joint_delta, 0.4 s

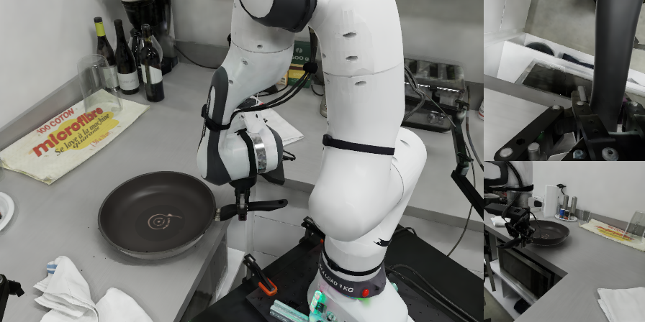R joints 8 15 -7 -161 21 176 -69, 350 -21 276, -1 0 -100, -76 65 1, 27. Camera -261 488 1088, 60 -50 -62, -64 -77 0

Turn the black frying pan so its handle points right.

R475510478569422443418473
